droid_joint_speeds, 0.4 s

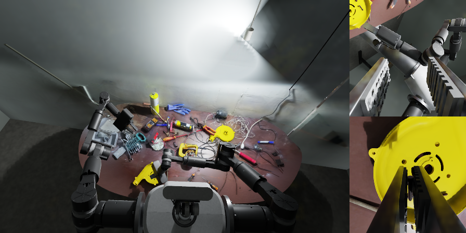R joints -37 111 6 -67 50 78 -34, 291 167 89, 3 27 -96, 87 47 16, 5. L joints -142 -75 115 -49 -102 121 -36, 522 315 319, -59 -74 -31, 35 -58 74, 32. Camera -97 49 1439, 55 0 -83, 3 -100 2

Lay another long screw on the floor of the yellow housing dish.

[-0.17, 0.01, -0.10, 0.17, -0.10, -0.19, -0.07, 0.99, 0.00, 0.00, 0.00, 0.00, 0.00, 0.00, 0.00, 0.61]
